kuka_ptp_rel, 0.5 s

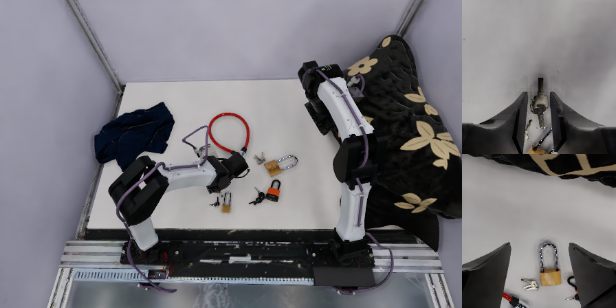R joints 13 120 119 -87 30 84, 409 -265 181, 15 -49 -86, -95 -32 1, 70. L joints -50 101 57 -38 -35 -76, 250 110 29, 49 28 -82, 47 -88 -2, 26. Camera -163 2 965, 50 5 -87, 2 -100 -4

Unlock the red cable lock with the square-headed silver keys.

R: GRIP(71.4)
L: PTP_REL {A1 0.03, A2 0.92, A3 -0.96, A4 1.00, A5 0.02, A6 0.01}
L: GRIP(25.7)
